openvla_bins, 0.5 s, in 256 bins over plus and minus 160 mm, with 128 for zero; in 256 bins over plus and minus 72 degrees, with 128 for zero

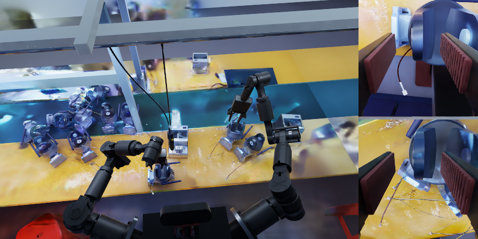R 355 3 1372, -4 55 84, 98 19 -8, 49. L -129 270 1207, -9 50 86, 99 -5 14, 48. Camera 1350, -2 -56 -83

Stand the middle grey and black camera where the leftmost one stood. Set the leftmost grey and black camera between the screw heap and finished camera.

129 146 153 126 127 128 148 128 148 153 126 128 128 149
